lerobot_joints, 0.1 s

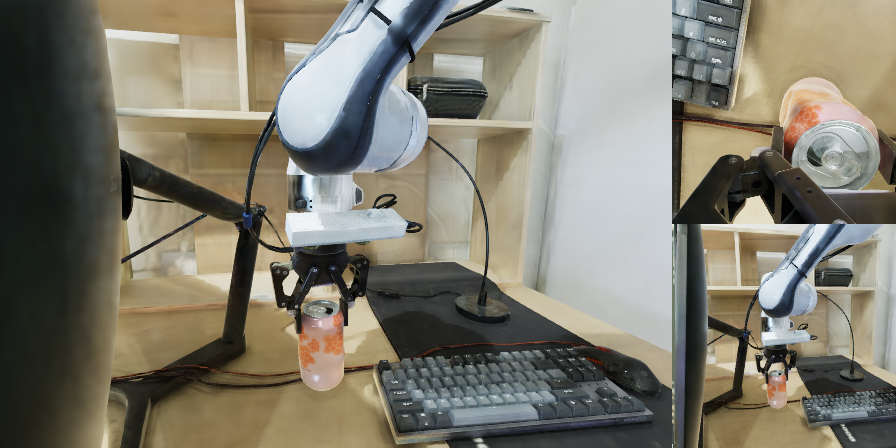R joints 13 29 21 -110 -16 137 33, 532 336 123, 2 -1 -100, -14 99 -1, 65. Camera 125 382 340, 97 -16 -16, -16 -99 0
{"j1.pos": 12.6, "j2.pos": 28.5, "j3.pos": 21.0, "j4.pos": -110.1, "j5.pos": -15.8, "j6.pos": 137.4, "j7.pos": 33.2, "grip.pos": 74}

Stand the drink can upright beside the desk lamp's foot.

{"j1.pos": 11.3, "j2.pos": 24.4, "j3.pos": 22.8, "j4.pos": -109.2, "j5.pos": -12.5, "j6.pos": 131.8, "j7.pos": 30.6, "grip.pos": 74}
